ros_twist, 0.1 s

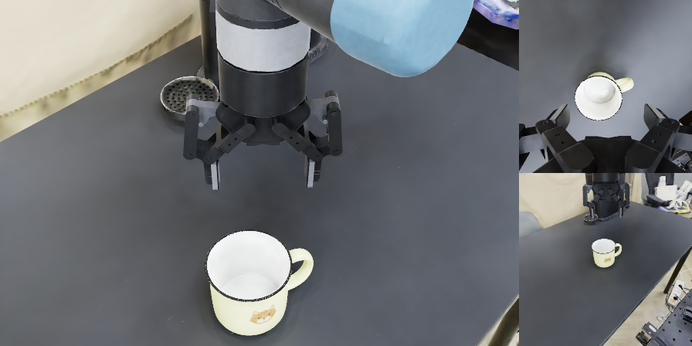R 484 105 196, -1 1 -100, -66 -75 0, 85. Camera 175 400 642, 51 -48 -72, -69 -73 0

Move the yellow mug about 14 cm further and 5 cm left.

twist: {linear: {x: 0.017, y: 0.064, z: -0.080}, angular: {x: 0.00, y: 0.00, z: 0.00}}
gripper: {position: 0.085}
